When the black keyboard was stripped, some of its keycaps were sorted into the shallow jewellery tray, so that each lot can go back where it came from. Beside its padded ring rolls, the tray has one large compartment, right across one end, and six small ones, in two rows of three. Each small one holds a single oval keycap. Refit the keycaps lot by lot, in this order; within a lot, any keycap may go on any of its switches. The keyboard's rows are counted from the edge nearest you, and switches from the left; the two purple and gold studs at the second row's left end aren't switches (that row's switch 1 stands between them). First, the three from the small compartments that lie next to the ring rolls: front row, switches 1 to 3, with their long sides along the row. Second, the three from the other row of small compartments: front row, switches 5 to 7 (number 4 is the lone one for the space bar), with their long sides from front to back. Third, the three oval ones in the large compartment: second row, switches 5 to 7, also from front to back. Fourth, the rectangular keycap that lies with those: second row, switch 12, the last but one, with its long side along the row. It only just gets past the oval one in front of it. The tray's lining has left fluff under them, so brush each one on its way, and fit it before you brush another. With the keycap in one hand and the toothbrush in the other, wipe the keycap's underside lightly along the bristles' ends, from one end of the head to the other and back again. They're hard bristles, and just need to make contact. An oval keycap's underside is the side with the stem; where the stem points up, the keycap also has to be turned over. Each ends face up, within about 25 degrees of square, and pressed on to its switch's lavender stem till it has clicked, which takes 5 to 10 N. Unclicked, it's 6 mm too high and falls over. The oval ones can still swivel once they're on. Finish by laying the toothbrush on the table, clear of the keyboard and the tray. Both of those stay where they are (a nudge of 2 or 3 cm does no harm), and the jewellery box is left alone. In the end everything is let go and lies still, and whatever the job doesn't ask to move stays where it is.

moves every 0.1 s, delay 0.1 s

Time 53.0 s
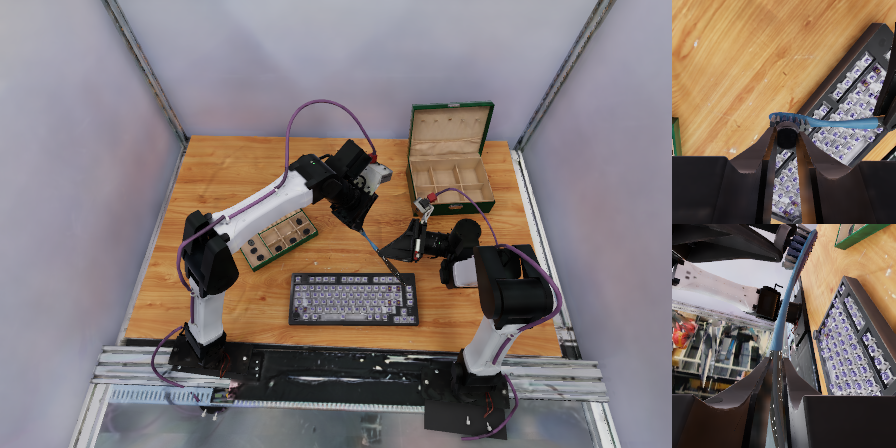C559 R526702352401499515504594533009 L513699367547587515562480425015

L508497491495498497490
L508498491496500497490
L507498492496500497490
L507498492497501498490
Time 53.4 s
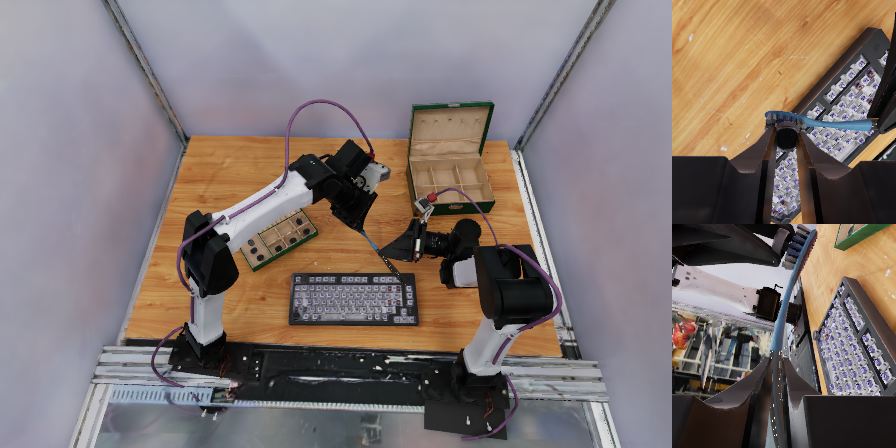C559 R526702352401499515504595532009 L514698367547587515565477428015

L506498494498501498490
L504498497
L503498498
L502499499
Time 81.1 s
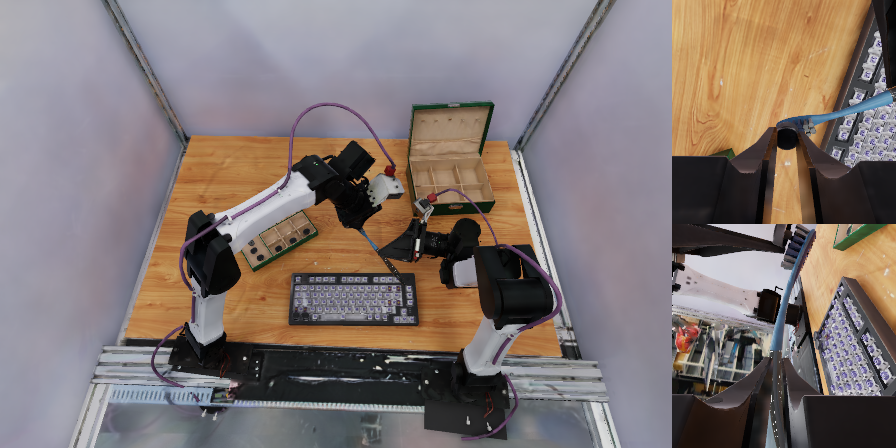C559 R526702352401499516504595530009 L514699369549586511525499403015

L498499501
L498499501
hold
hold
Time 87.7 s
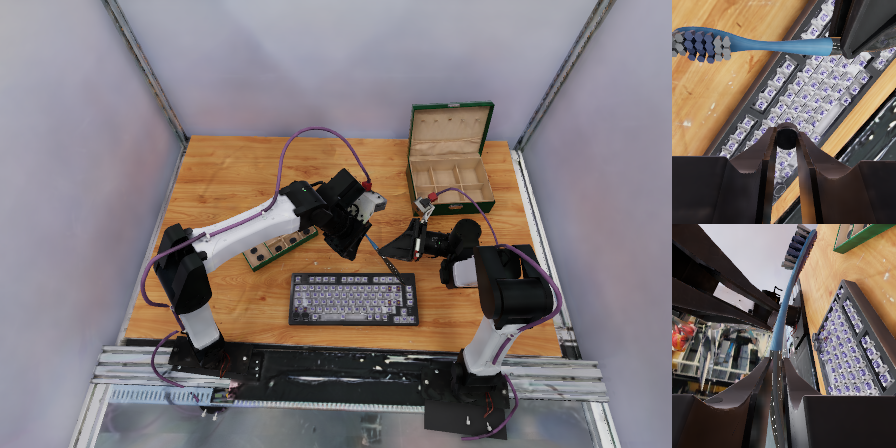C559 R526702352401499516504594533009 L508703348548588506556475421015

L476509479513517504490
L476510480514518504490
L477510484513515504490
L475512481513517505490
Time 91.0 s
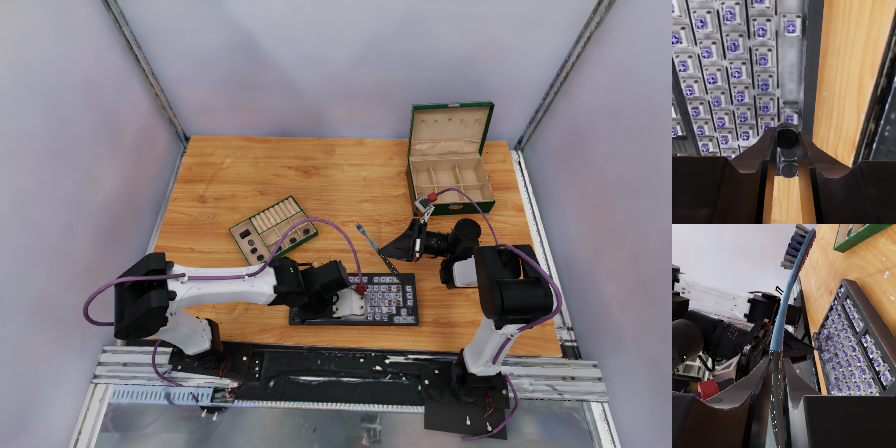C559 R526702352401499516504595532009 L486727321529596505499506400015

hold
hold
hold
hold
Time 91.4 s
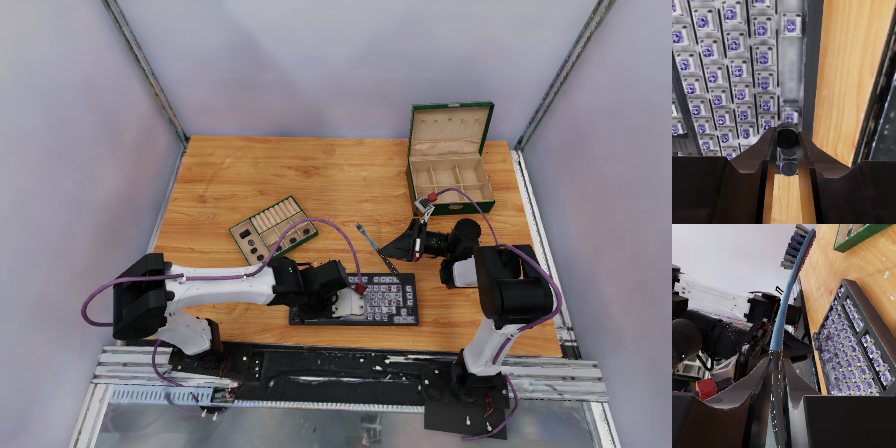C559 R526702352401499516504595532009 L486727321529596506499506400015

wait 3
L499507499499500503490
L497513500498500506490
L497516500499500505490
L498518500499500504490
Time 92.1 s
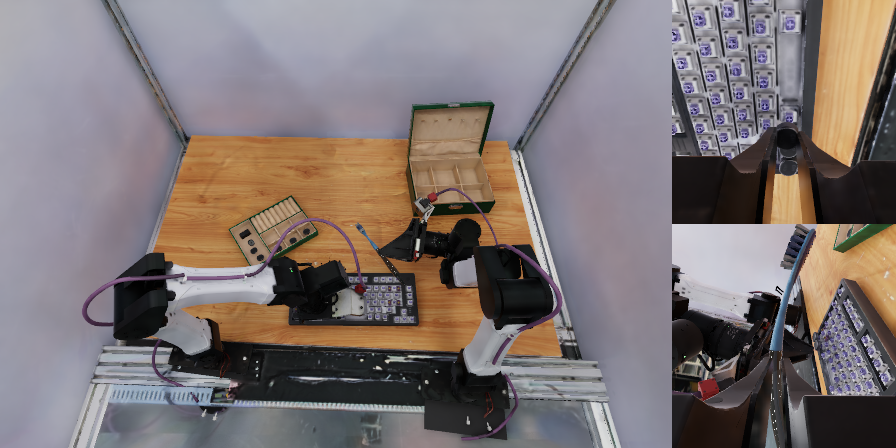C559 R526702352401499516504595532009 L486728320527596505499505400015

L495519499499500504490
L494521499498500505490
L491524498498500507490
L485527496497500510490
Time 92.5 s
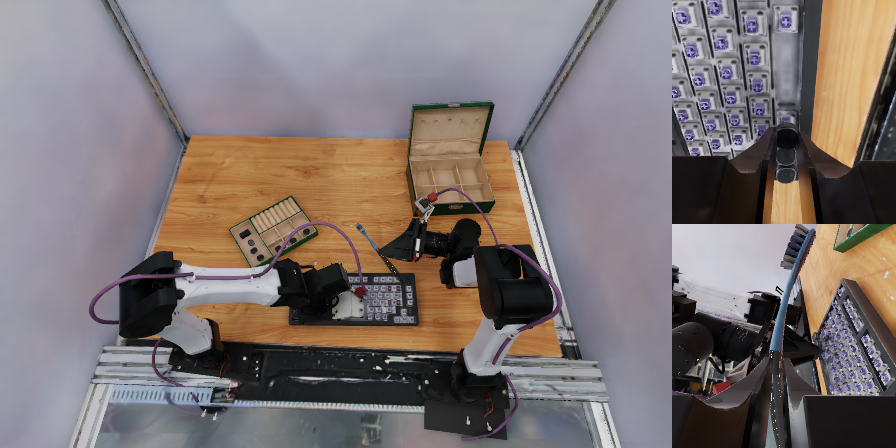C559 R526702352401499516504595532009 L485731320525597504499505400015

L480529494496500512490
L476532493496500514490
L476529493496500513490
L476527493496500512490
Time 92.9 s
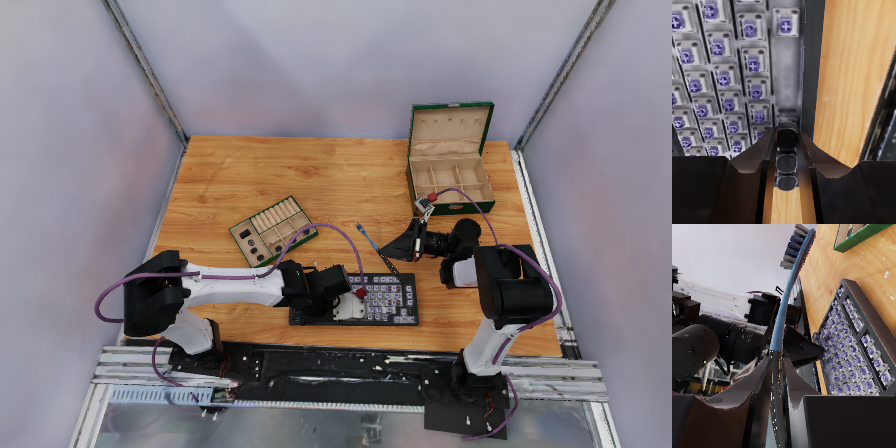C559 R526702352401499516504595532009 L485732320524597504498505400015

L484519495497500508490
L492510498498500505490
L496505499499500503490
L500500500499500500490
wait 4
L500499500499500501514
L500497500499500501507
L500494500499500501506
L501491500
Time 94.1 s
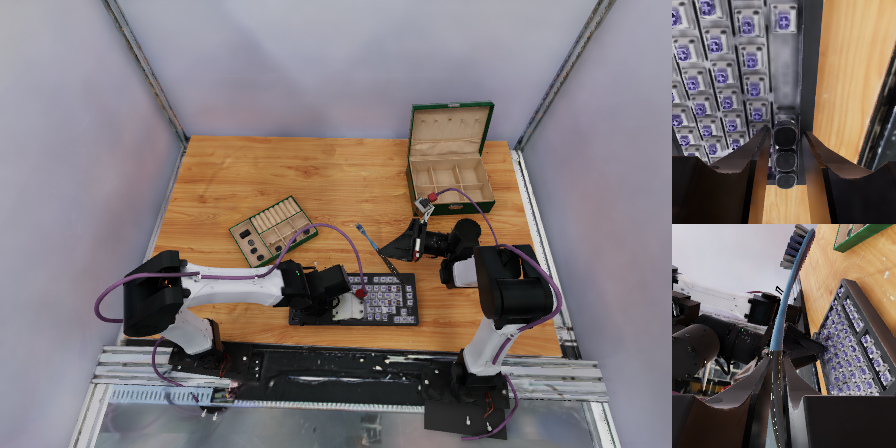C559 R526702352401499516504595532009 L484732320523597504498504400023

L502477504500496499500
L503464507500493498500
L500464515501485497506
L494472520500478497506
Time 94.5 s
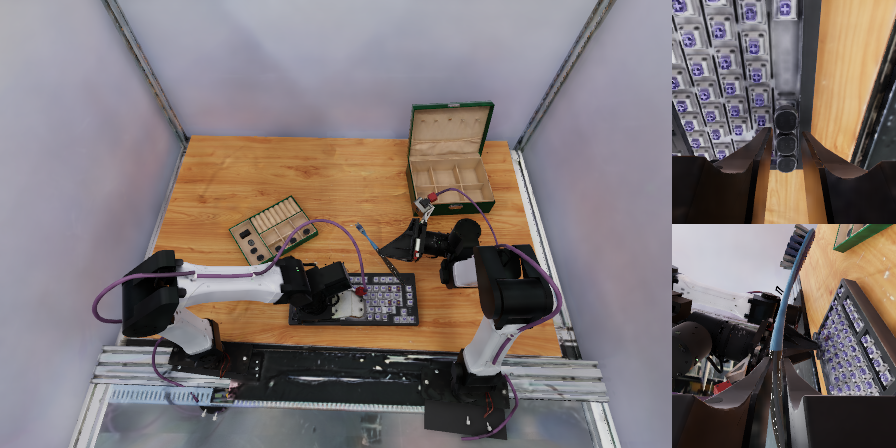C559 R526702352401499516504595532009 L484728321522598504500504400022

L487486523500472499505
L485494524499470500500
L487495525500469499500
L489495526501468499500
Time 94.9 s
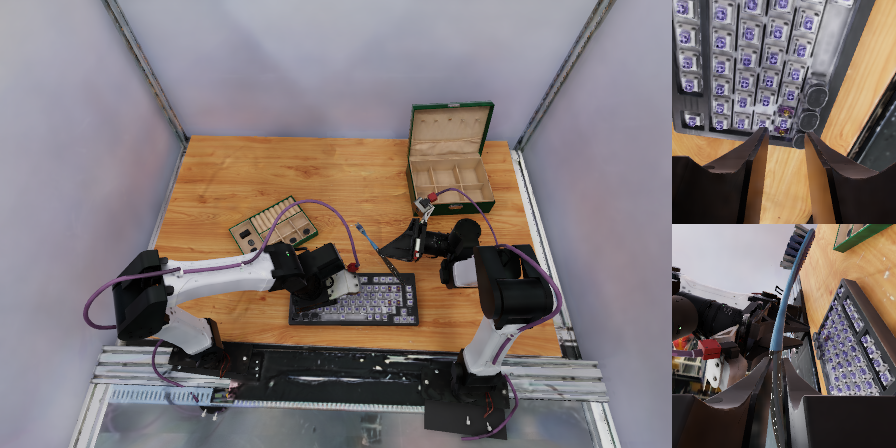C559 R526702352401499516504595532009 L481724326522597507522502402027

L489495526502468499500
L489496526502468499500
L489496527502468498500
L489495528502468498500
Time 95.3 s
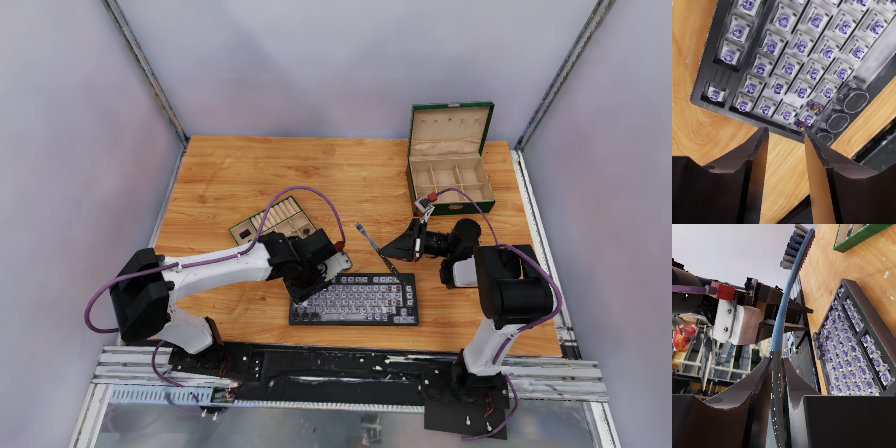C559 R526702352401499516504595532009 L477724333519598512548501412027

L489495528502468498500
L489496528502468499500
L490496528503468499500
L490496529503467499500
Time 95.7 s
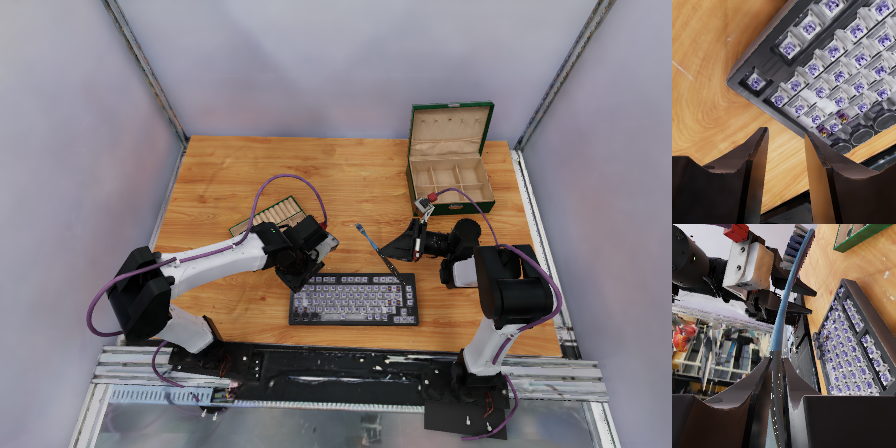C559 R526702352401499516504595532009 L473723339516597516571500430027

L490497529502467500500
L489498530502467500500
L489498530502468501500
L488499529502468501500
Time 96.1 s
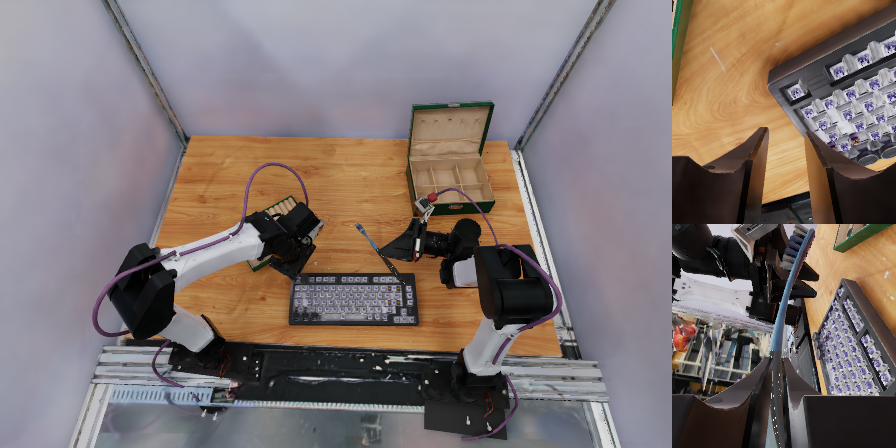C559 R526702352401499516504595532009 L469723346511597520588500453027

L488498529502468501500
L487499530502467501500
L487499530502467501500
L487499530502467501500
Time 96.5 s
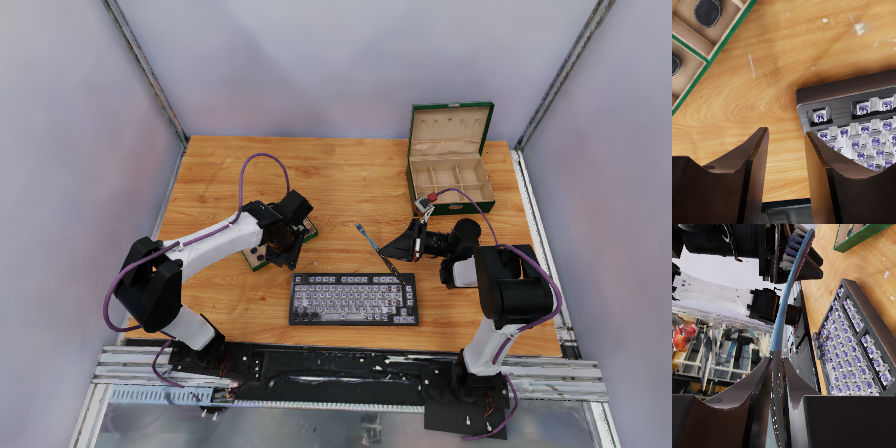C559 R526702352401499516504595532009 L466723353505597522598499479027

L486499529501467501500
L485499529501467501500
L485499529501467502500
L485500529502468502500
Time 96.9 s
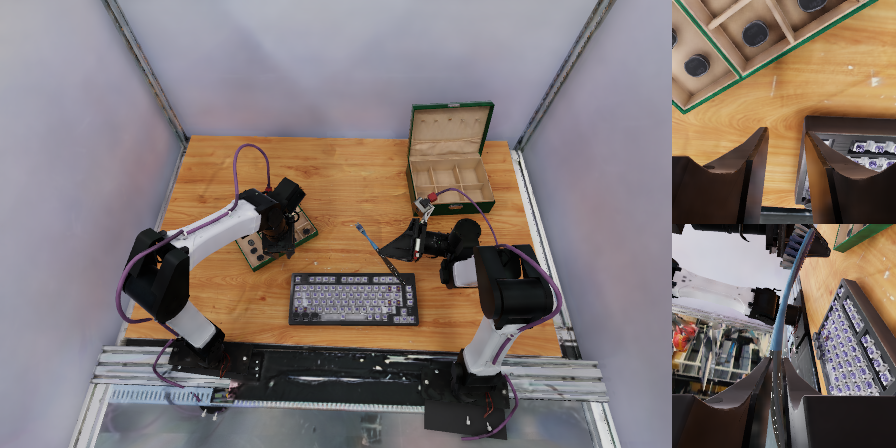C559 R526702352401499516504595532009 L462723361500598521600499508027

L485501528502468502500
L485502526502470502500
L487502521501475503500
L490505517501481503500
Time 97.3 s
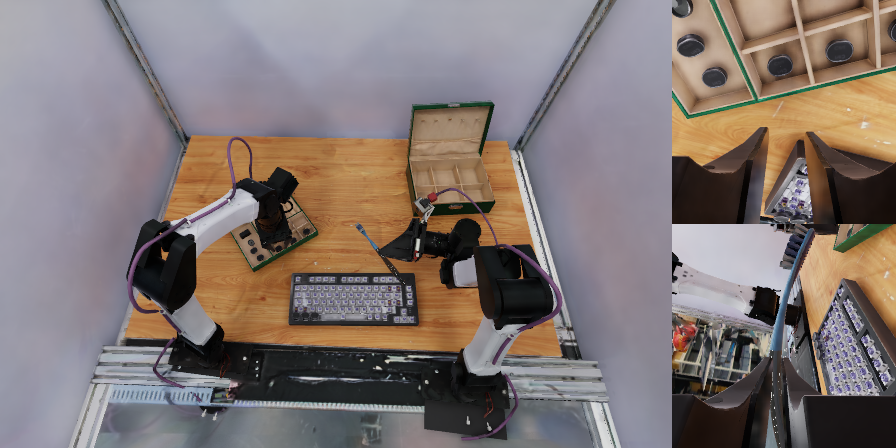C559 R526702352401499516504595532009 L459723368495598520594498534027

L492507513502485503500
L492509512502487503500
L492509512502488503500
L492511513502489503500
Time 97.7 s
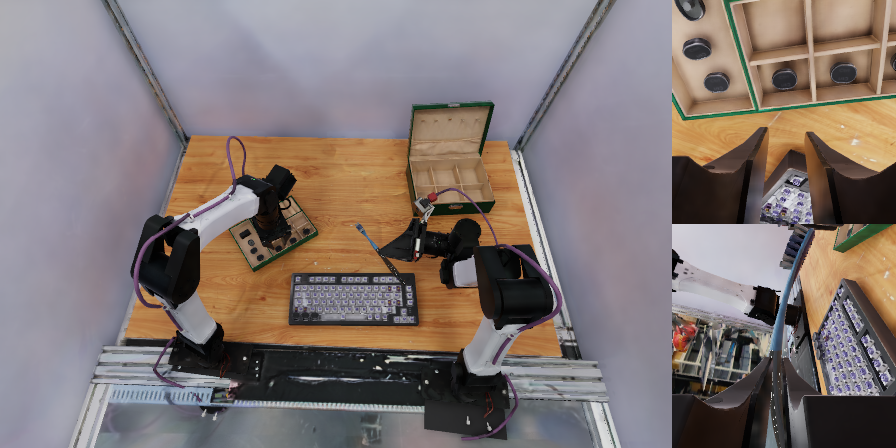C559 R526702352401499516504595532009 L458725370492598518589499545027

L492512513502490503500
L493511514503490503500
L493509513503492503500
L494507511503494503500
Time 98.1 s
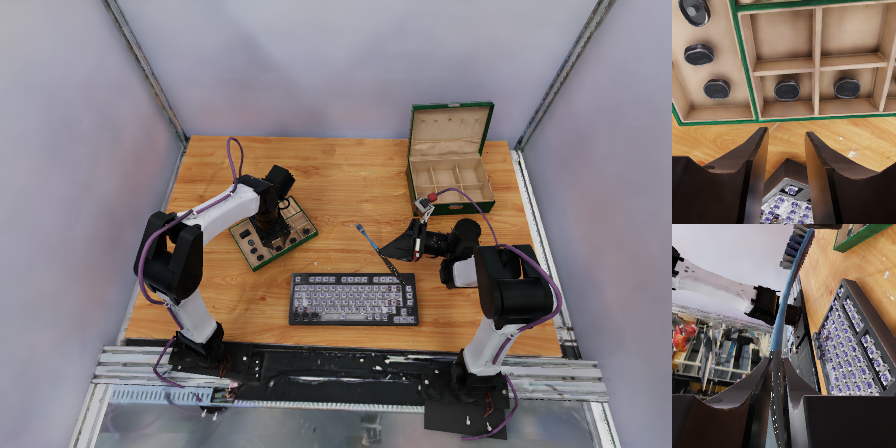C559 R526702352401499516504595532009 L457727371491598517586499551027

L494505510503495503500
L495505509503496503500
L495505508503496504500
L495505508503496504500
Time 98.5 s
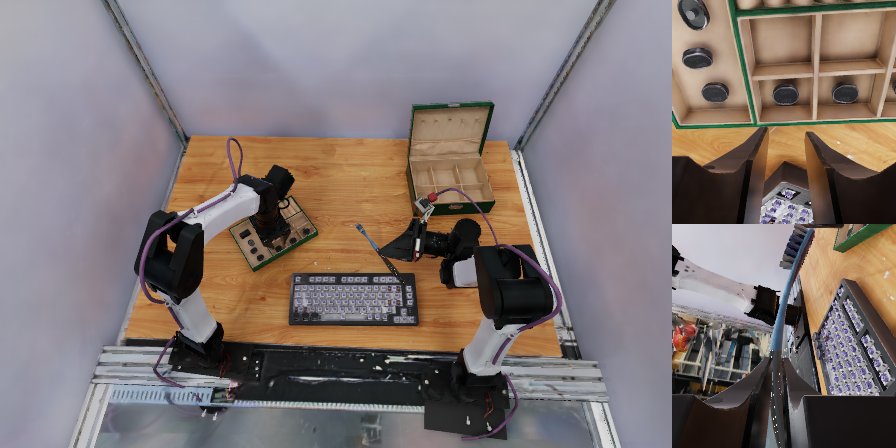C559 R526702352401499516504595532009 L457727372491598517586499552027

L495504507502496503500
L496503505501497502500
L498501503
hold
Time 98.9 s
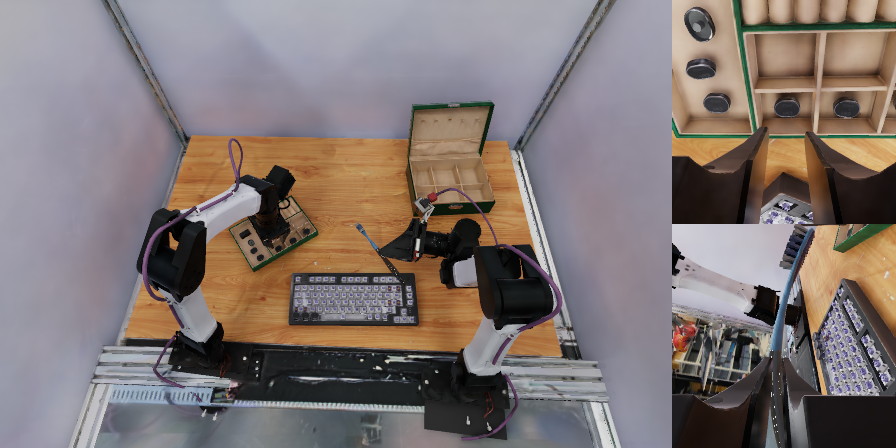C559 R526702352401499516504595532009 L455729373488598518584501555027

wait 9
L501502500
L501505499
L500508499
L500511499
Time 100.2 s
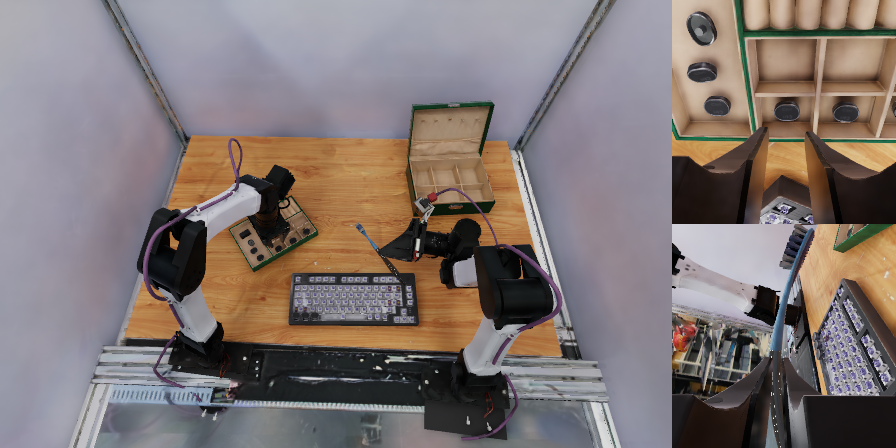C559 R526702352401499516504595532009 L455729374487597519583500555027

L500511497
L499510496
L498509494
L497508493
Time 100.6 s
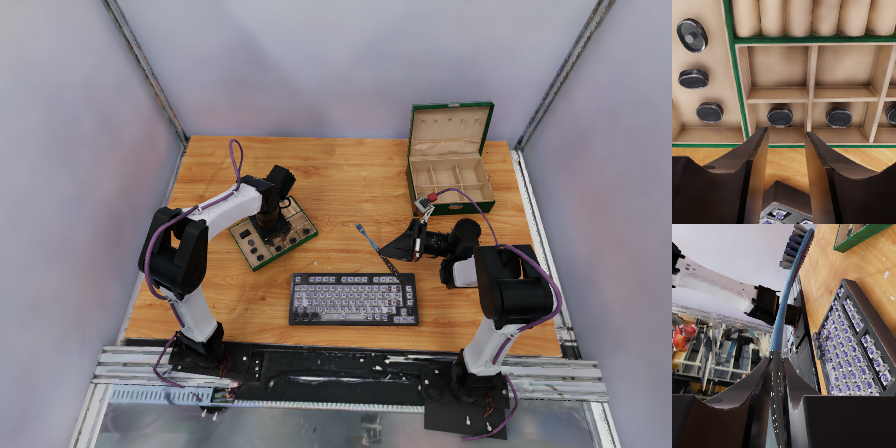C559 R526702352401499516504595532009 L456730375488597520583499555027

L497508493
L497508492
L498506494
L499503497
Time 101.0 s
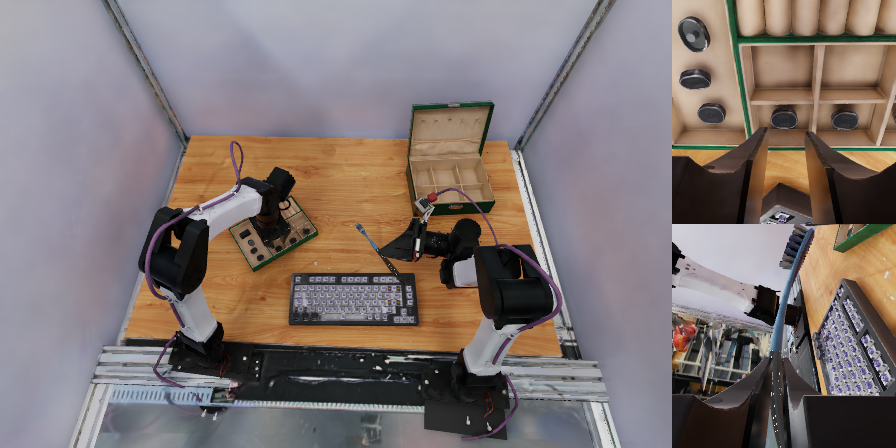C559 R526702352401499516504595532009 L455731374487597519583500555027

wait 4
L500504499
L500508499
L500508499
L501509500
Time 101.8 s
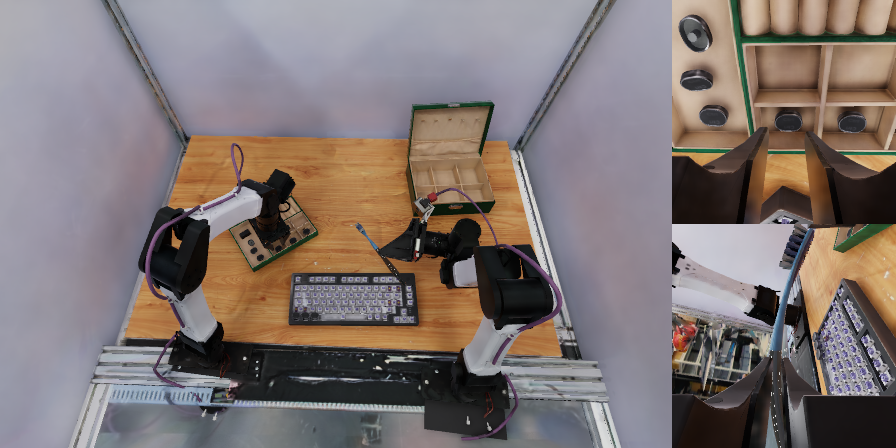C559 R526702352401499516504595532009 L455733373487597518583501555027

L502508502
L502507502
L502507501
L501506501
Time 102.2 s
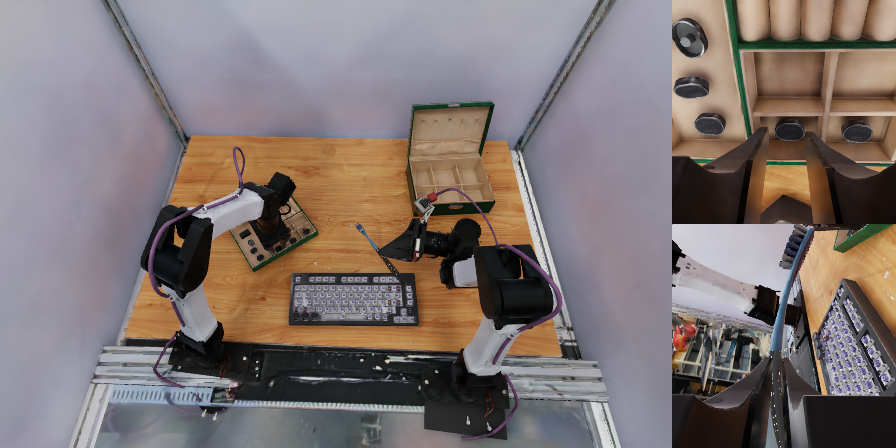C559 R526702352401499516504595532009 L455735373487597518583501555027

L501504501
L501503501
L501501501
hold
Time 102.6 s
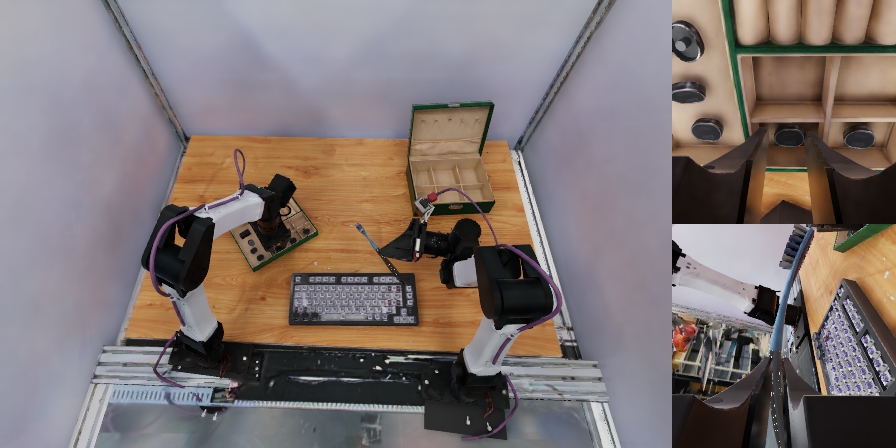C559 R526702352401499516504595532009 L455737373487597518583501555027

hold
hold
L501500500500501500473
L501500500500501500473
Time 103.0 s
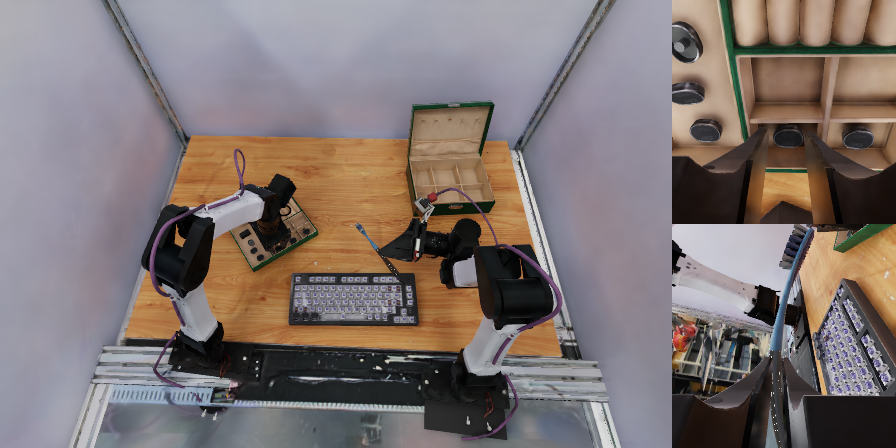C559 R526702352401499516504595532009 L455737373487597519583501555023

L501500500500500500482
L501500500500500500482
L501500500500500500482
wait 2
R494504513499500500492 L501488500
R488507526497500501492 L501477500
R482511537496499501492 L500467500
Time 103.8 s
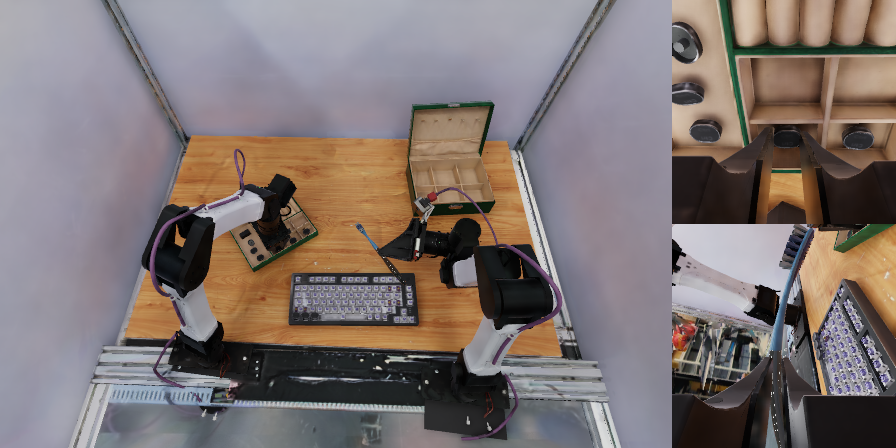C559 R526702353401499515504594533009 L455737373487597518583501555019

R478518541494500501492 L505458502502503499490
R477520539493501502492 L509453503503506497490
R477520539492501502492 L512451501503509497490
R484516527492502501492 L519455502504516495490
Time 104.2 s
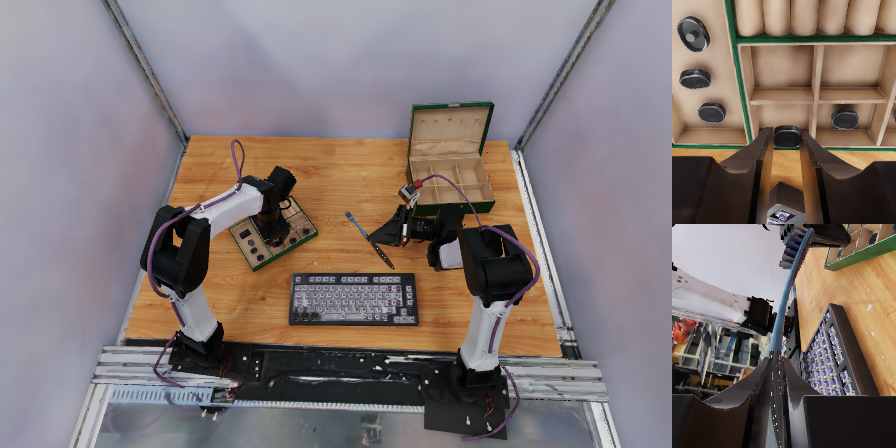C559 R519706365401498512502595533009 L456729375487597518584501554019

R491509516494503501492 L527461501505522494490
R497504506495503500492 L533467501506526493490
R499503504495503500492 L535468503507528492490
R499503503496502500492 L537467506508529491490
